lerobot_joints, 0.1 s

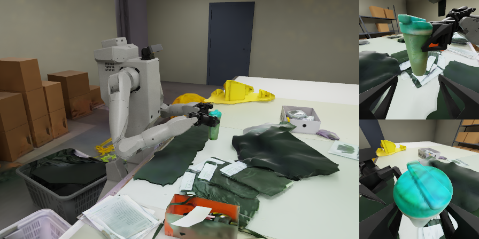R joints -18 -33 25 112 -29 -36 36, 570 -24 270, 41 86 -31, 91 -43 0, 68. L joints -2 29 -14 -118 22 25 35, 518 60 225, 52 -84 -17, -85 -53 0, 90. Camera 928 -1651 881, -32 88 -34, 94 34 0
{"right_j1.pos": -17.9, "right_j2.pos": -33.4, "right_j3.pos": 24.6, "right_j4.pos": 111.8, "right_j5.pos": -28.6, "right_j6.pos": -35.7, "right_j7.pos": 35.9, "right_grip.pos": 75, "left_j1.pos": -1.6, "left_j2.pos": 28.5, "left_j3.pos": -13.7, "left_j4.pos": -117.7, "left_j5.pos": 22.2, "left_j6.pos": 24.6, "left_j7.pos": 35.3, "left_grip.pos": 99}

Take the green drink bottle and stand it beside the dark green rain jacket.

{"right_j1.pos": -17.9, "right_j2.pos": -33.4, "right_j3.pos": 24.6, "right_j4.pos": 111.8, "right_j5.pos": -28.6, "right_j6.pos": -35.7, "right_j7.pos": 35.9, "right_grip.pos": 31, "left_j1.pos": -0.6, "left_j2.pos": 27.7, "left_j3.pos": -14.7, "left_j4.pos": -117.0, "left_j5.pos": 21.5, "left_j6.pos": 24.7, "left_j7.pos": 34.7, "left_grip.pos": 100}
